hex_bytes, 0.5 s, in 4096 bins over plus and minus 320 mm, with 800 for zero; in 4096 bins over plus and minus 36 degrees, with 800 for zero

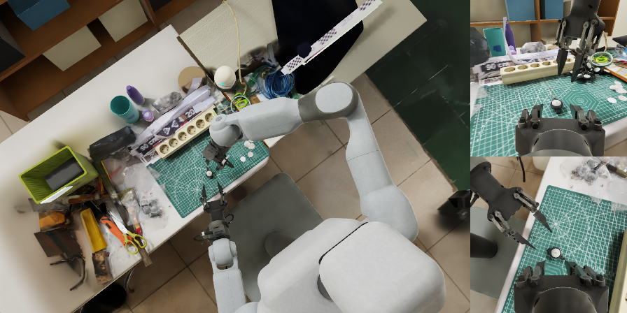R -85 1395 177, -17 95 -26, -82 1 57, 40. L -94 1435 111, -20 42 88, 97 0 22, 55. Camera 1481, 0 99 15, 100 0 0

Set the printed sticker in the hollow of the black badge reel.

7DB8077D48017FF7FC8CC83B8047BC8008008005F0
